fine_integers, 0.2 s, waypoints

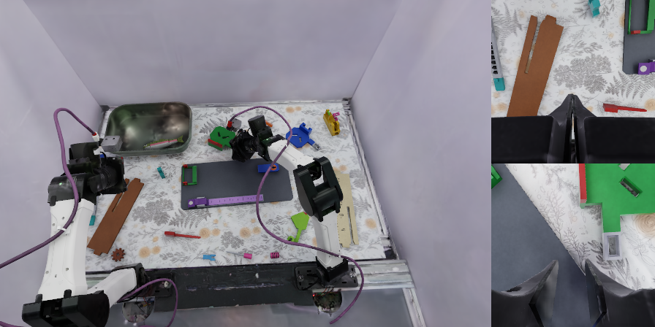R 465 -17 56, 34 69 -64, 83 -54 -14, 33. L 271 326 225, 57 -1 -82, 0 -100 1, 0. Camera -81 -27 966, 48 -3 -88, -4 -100 1
46480,-1729,5625,-21989,-10924,-9224,3295,27122,32599,22467,29912,103,9361,0

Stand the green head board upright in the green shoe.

50143,-2135,10202,-19199,-10002,-12124,3270,27122,32599,22467,29912,103,9361,0
